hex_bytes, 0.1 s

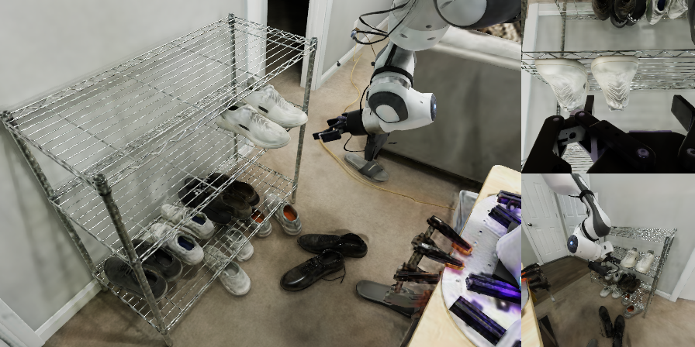R 205 659 906, -67 56 49, -59 -1 -81, 88. Camera 647, 1 69 73, 100 -2 0

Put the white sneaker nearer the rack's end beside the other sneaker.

7F98067FD8067F67FA001
